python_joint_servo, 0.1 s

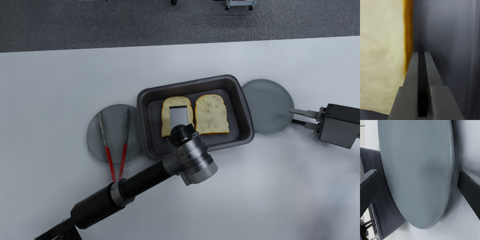R joints 111 -96 -48 -82 40 98 -2, 529 -303 38, 45 72 -52, -27 -45 -85, 57. L joints -110 -101 149 -93 -2 106 26, 459 75 22, 18 1 -98, -98 -8 -18, 0. Camera 333 76 627, 30 0 -95, 0 -100 0
right.servo_j([1.933, -1.682, -0.841, -1.422, 0.699, 1.714, -0.027])
right.gripper.move(0.057)
left.servo_j([-1.912, -1.757, 2.596, -1.614, -0.035, 1.858, 0.452])
left.gripper.move(0.000)

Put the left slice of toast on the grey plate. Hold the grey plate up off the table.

right.servo_j([1.941, -1.695, -0.851, -1.414, 0.690, 1.696, -0.027])
right.gripper.move(0.056)
left.servo_j([-1.921, -1.756, 2.590, -1.595, -0.037, 1.842, 0.458])
